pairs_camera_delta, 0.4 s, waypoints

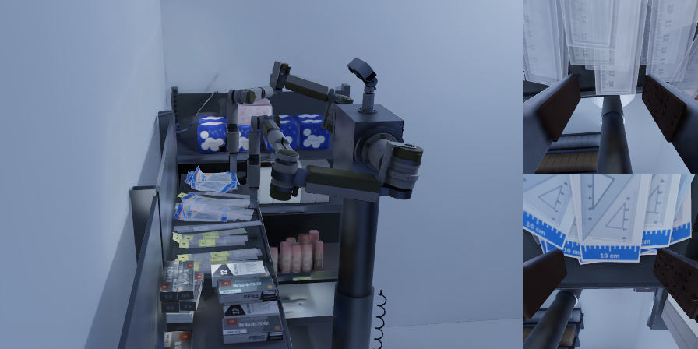R -122 -36 2199, -2 94 35, -11 -35 93, 83. L -30 98 1956, -1 94 34, -1 -34 94, 60. Camera 793, 0 -94 -34

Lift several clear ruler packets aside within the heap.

R: position x=+0 y=+0 z=+0 grip=+1 | L: position x=-1 y=+7 z=+2 rotation rx=+0.0 ry=+0.0 rz=-0.1 grip=-1
